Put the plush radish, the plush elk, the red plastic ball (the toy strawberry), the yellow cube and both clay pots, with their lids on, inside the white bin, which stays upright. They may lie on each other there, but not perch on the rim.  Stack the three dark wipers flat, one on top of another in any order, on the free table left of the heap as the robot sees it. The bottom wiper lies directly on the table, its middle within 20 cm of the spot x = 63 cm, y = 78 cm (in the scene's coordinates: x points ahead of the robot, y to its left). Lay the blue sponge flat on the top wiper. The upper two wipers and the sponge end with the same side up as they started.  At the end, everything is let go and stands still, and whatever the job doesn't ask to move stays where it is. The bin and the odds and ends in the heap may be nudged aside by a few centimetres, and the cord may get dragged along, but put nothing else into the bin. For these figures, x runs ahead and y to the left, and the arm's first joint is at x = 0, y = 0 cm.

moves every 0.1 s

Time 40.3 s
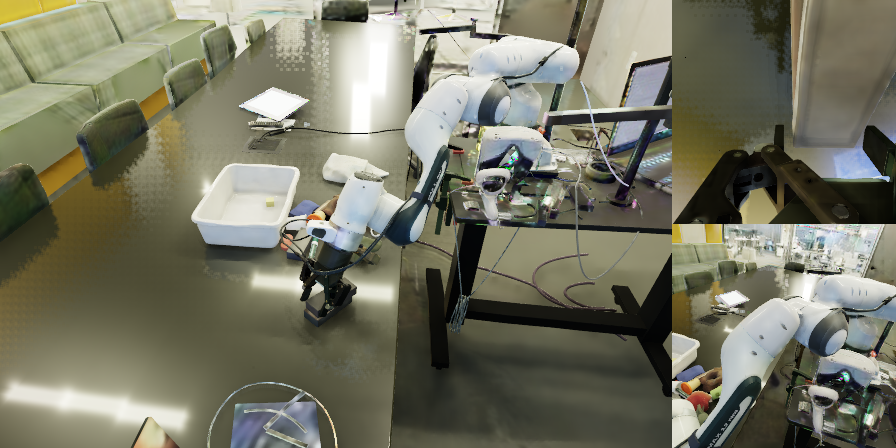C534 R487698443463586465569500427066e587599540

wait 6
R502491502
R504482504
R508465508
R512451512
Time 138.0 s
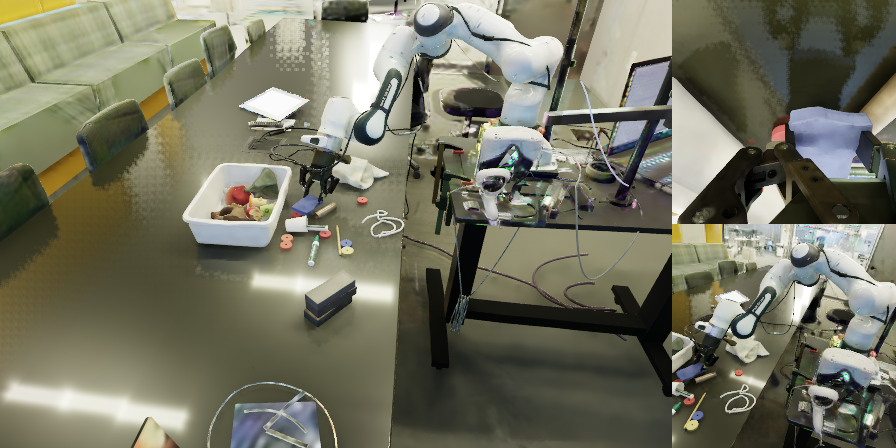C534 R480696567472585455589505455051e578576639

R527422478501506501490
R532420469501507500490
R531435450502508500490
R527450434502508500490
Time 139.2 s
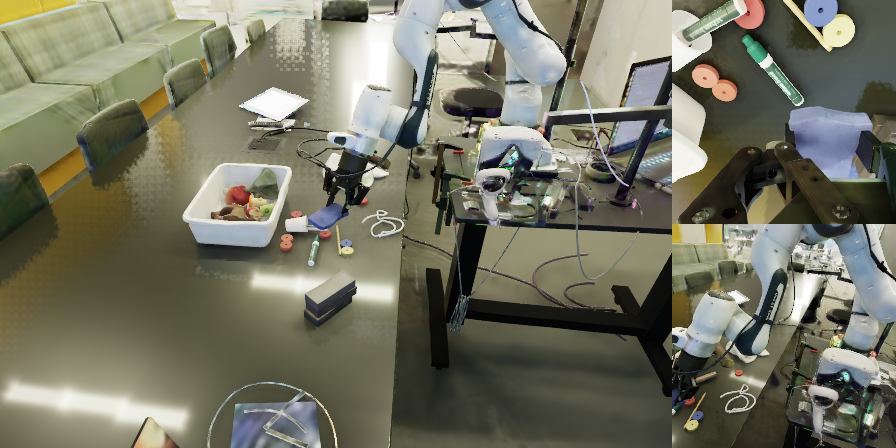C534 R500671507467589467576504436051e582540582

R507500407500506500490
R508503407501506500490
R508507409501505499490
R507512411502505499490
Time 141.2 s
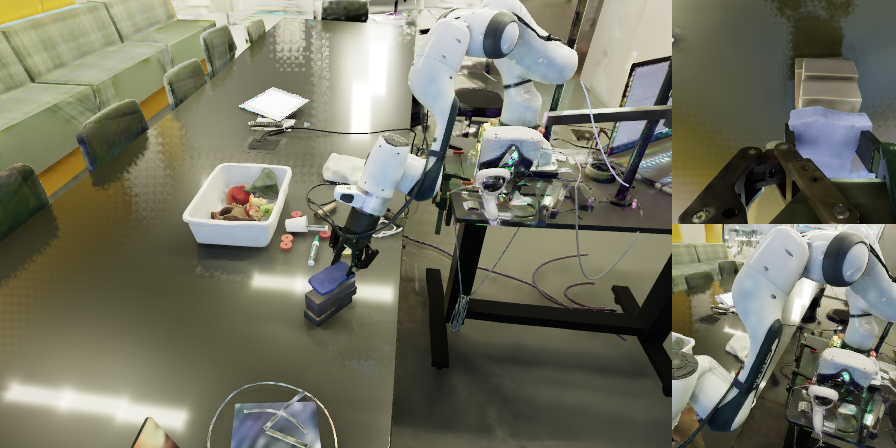C534 R504685461465590474568505427051e586561548

R500506495
R499501498
R499498500
R499496501
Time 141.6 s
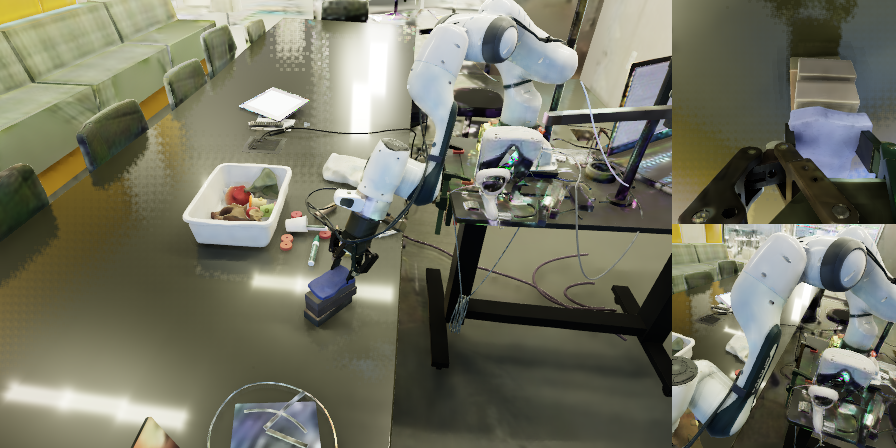C534 R504686460465590472569504427051e585563547

R500497502
R501498503
R502499503
R502499503
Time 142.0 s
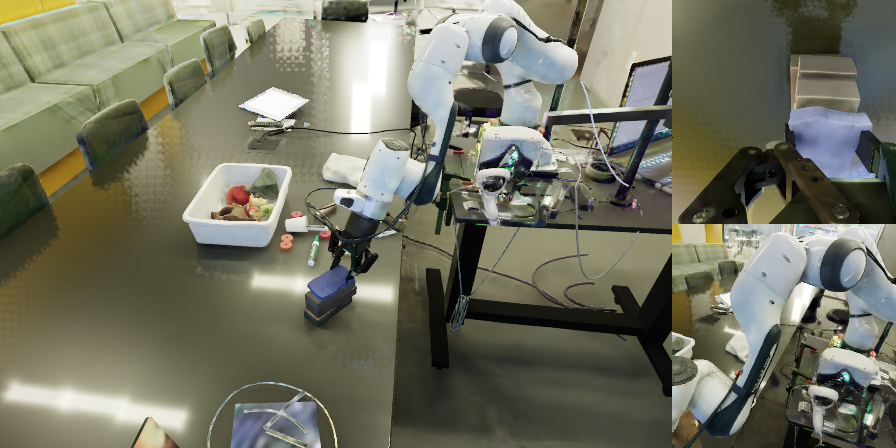C534 R504686459465589472569505428051e585563547

R502499503
R502499503
R502499503
R503499502
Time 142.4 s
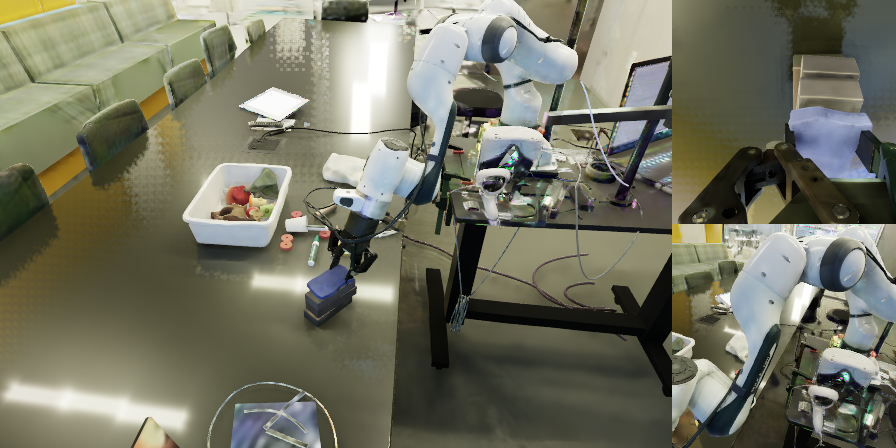C534 R503686460465589473569505428052e585563548

R503499501
R503499501
R502498501
R501498501
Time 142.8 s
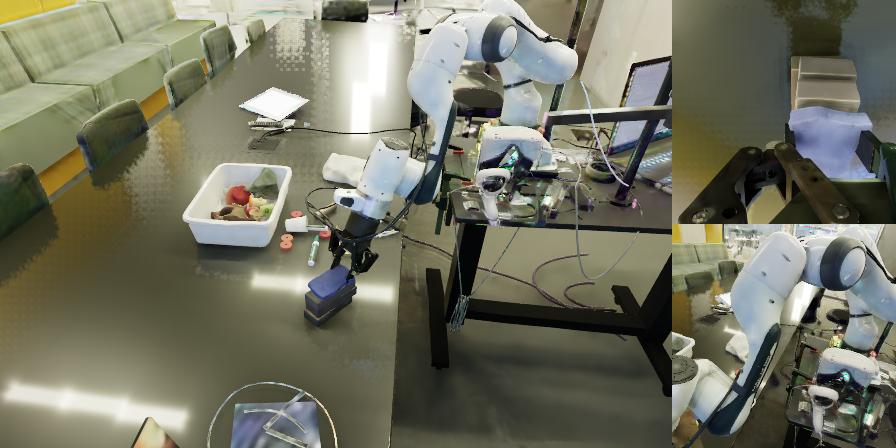C534 R504686460465590472569505428052e585563548

R501499501501501499524
R500500501501501500524
R500501501501501500524
R500501501501501500517
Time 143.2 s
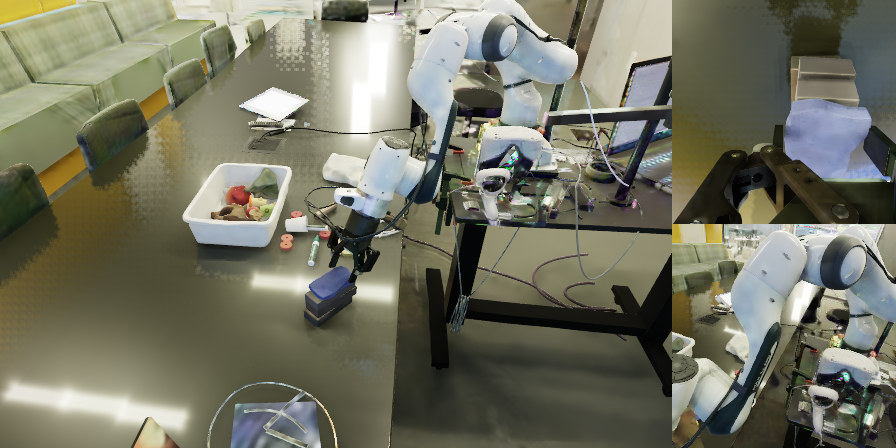C534 R504685460465590472569505428072e585562548

R500501501501501500508
hold
hold
hold
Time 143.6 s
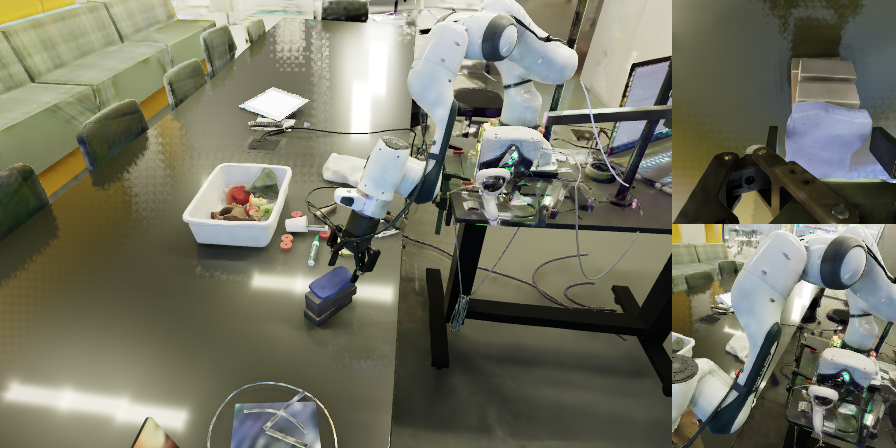C534 R504686460465590473569505428076e585562548

hold
hold
hold
hold
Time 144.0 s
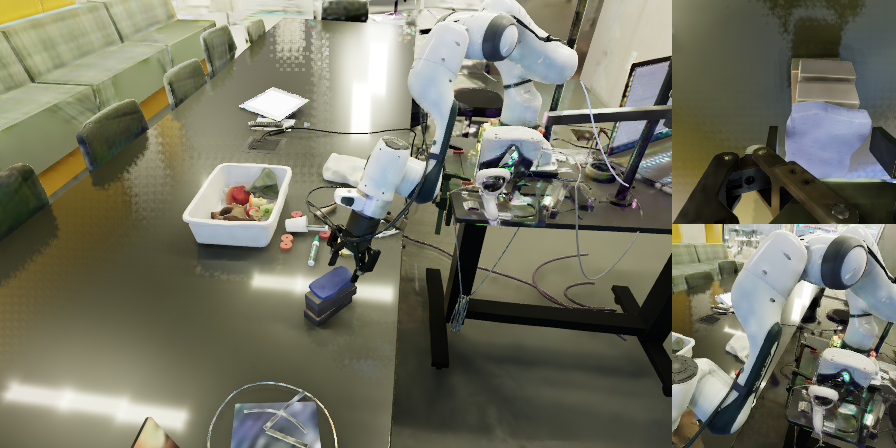C534 R504686460465590473569505428076e585562548

R500492501
R502484502
R505469504
R509457507
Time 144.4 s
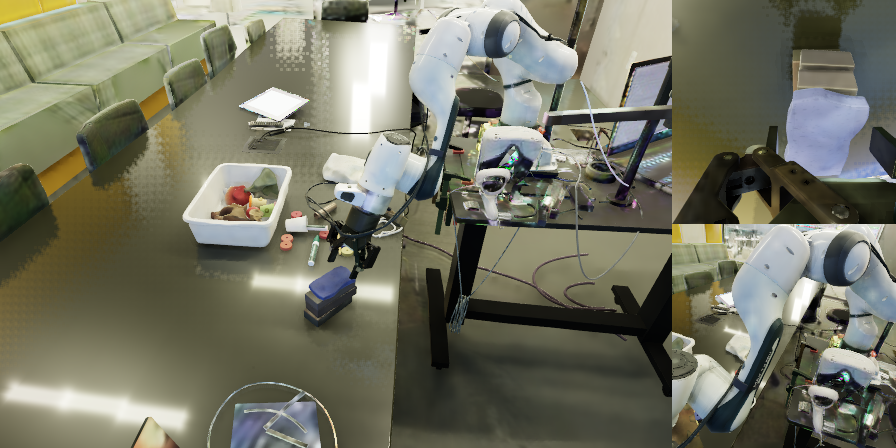C534 R504681460464589473568506427076e587559549

R520448516
R531443525
R539450531
R543458536
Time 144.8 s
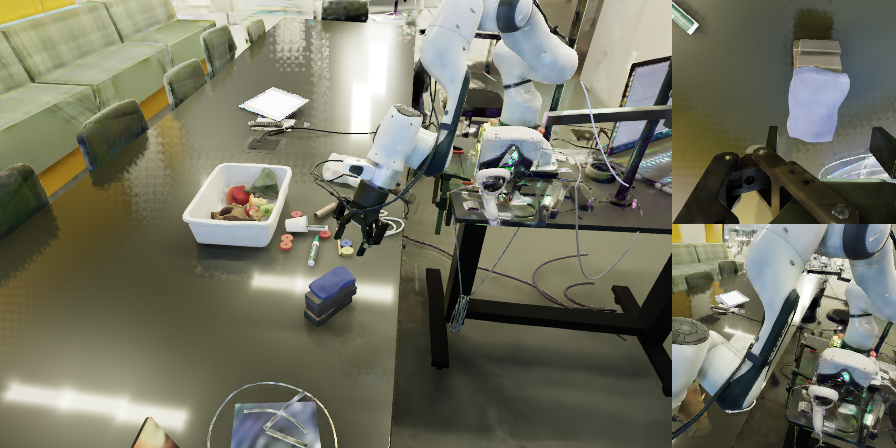C534 R509665464463589474568506427076e592545553

R538470532
R531479527
R520488518
R511494510
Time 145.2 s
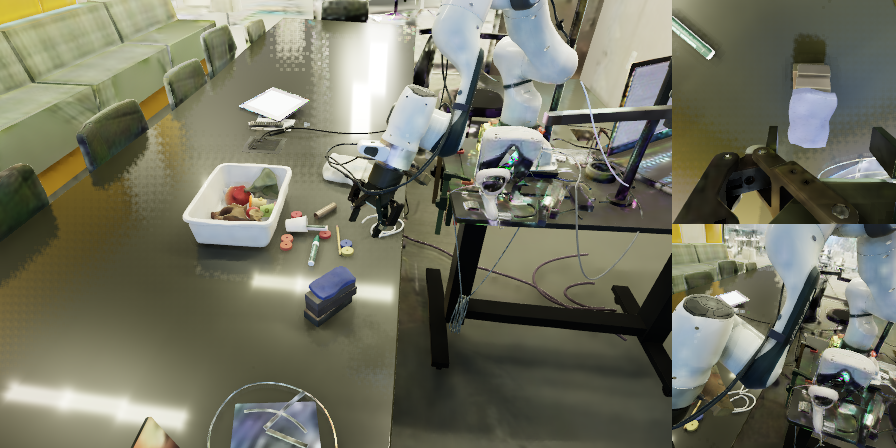C534 R517659471465590476567507426076e598535557

R505498504497498500500
R501499500497498500500
R499499498497498500500
R499498497498498500500
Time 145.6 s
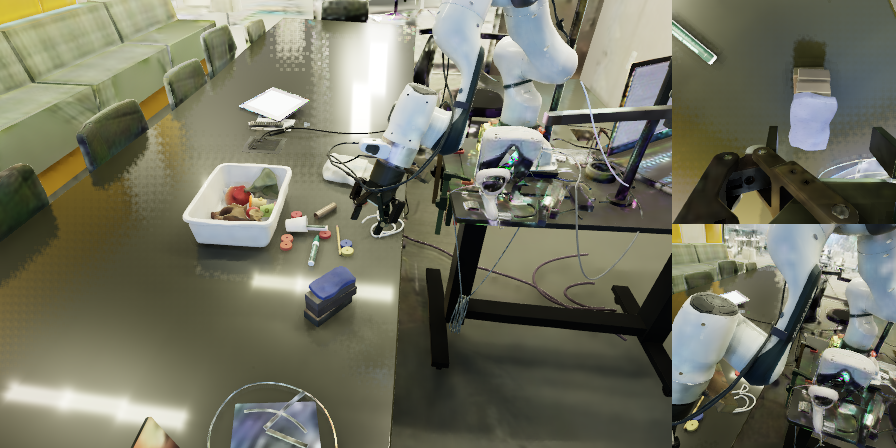C534 R518659473465590475567506426076e598534559

R500499496
R501499496
R501500497
hold
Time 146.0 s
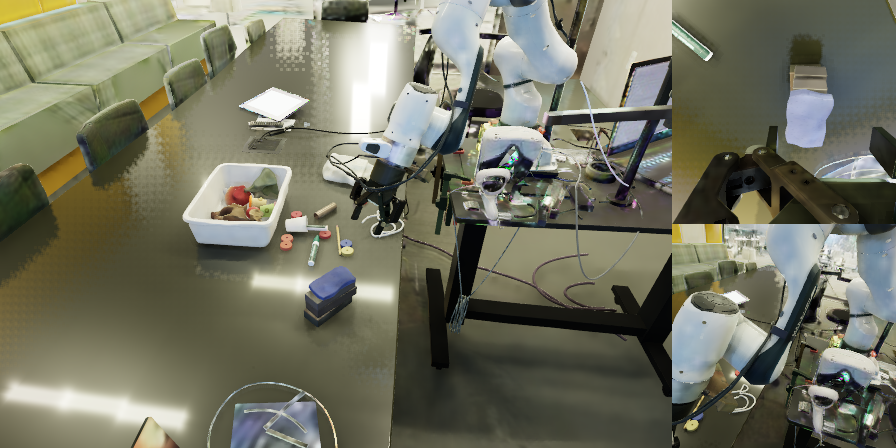C534 R518658472466590474568505427076e598534559

hold
hold
hold
hold
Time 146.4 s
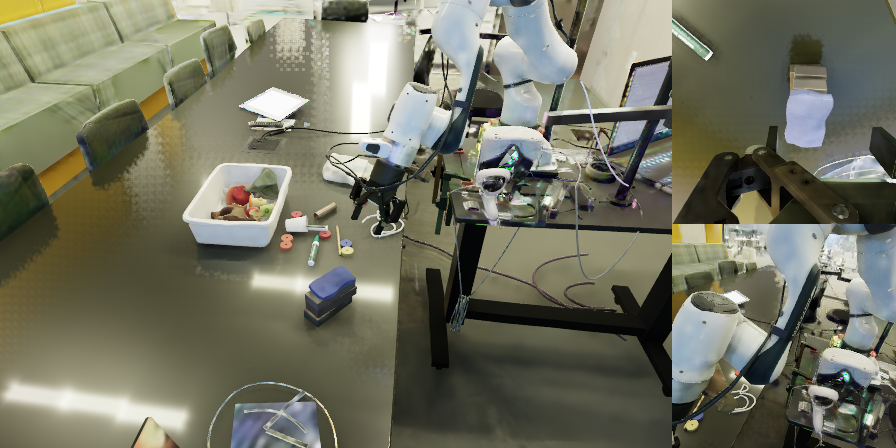C534 R518658473466590474569505428076e598534559

hold
hold
hold
hold
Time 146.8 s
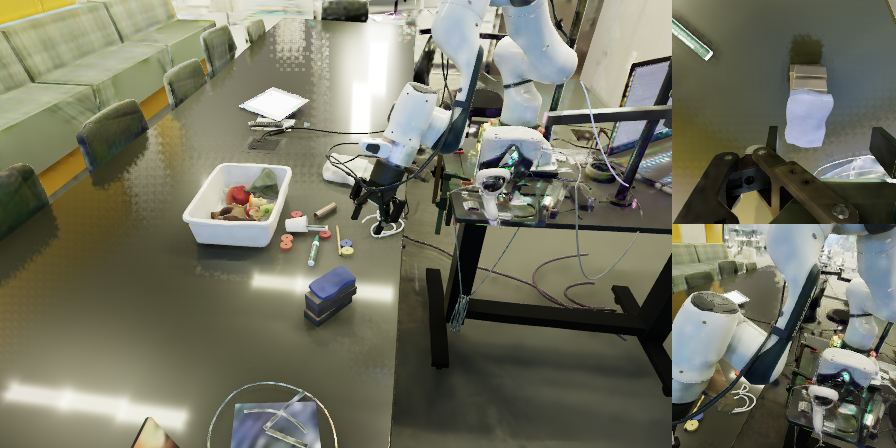C534 R518658473466590474569505428076e598534559

hold
hold
hold
hold
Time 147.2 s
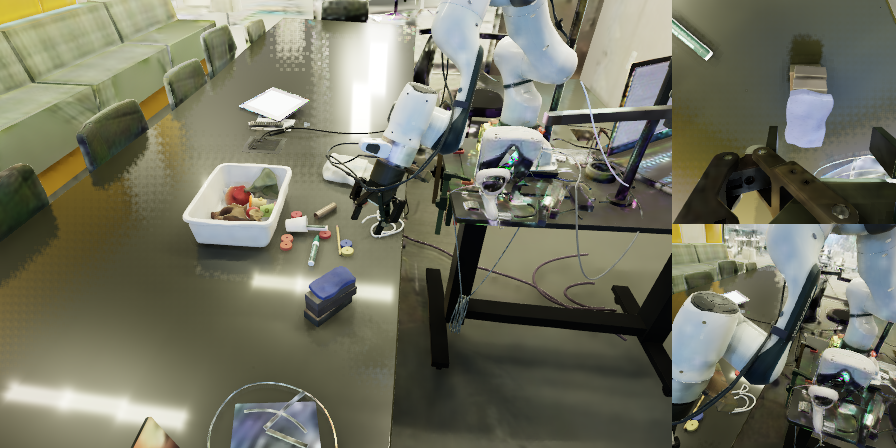C534 R518658473466590474569505428076e598534559

hold
hold
hold
hold
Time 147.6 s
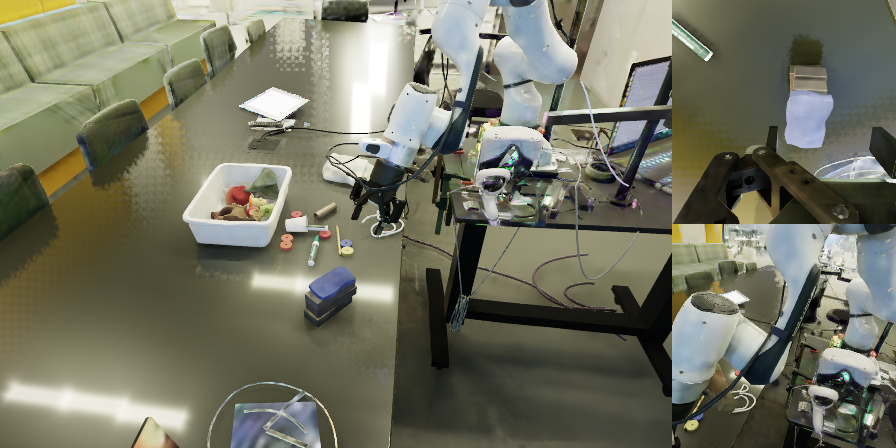C534 R518659473466590474569505428076e598534559

done
